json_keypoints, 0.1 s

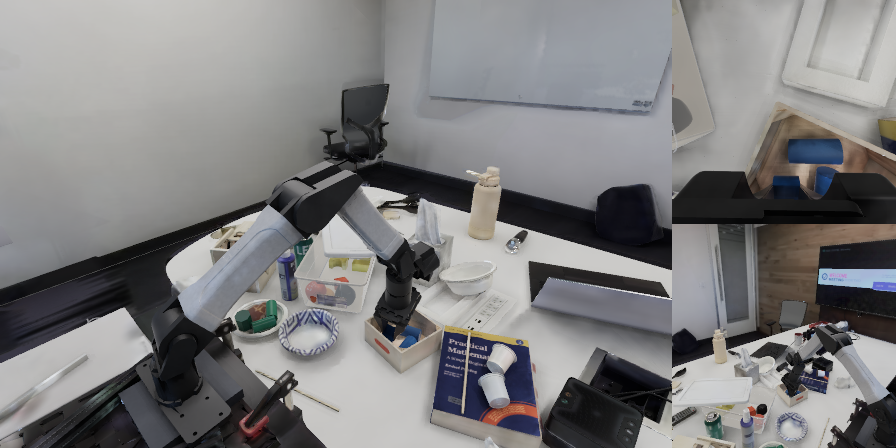R 449 -79 37, 29 20 -94, 21 -97 -14, 25. Camera -105 -469 663, 63 63 -44, 69 -72 -4
{"arm": {"points": [414.3, -103.2, 149.1, 444.4, -57.2, 40.0, 453.8, -101.1, 33.6]}}

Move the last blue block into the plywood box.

{"arm": {"points": [418.6, -103.4, 142.8, 452.3, -63.3, 33.5, 459.6, -96.5, 29.0]}}
